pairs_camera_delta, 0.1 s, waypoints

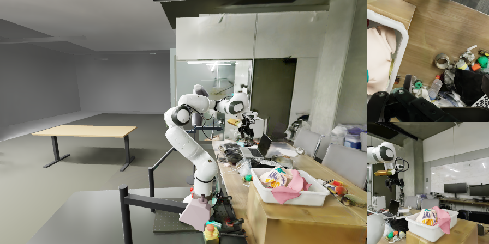R 453 130 1228, 24 93 27, -29 -20 94, 87. Camera 913, 0 -98 -20

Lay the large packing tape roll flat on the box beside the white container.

position x=+42 y=+13 z=+16
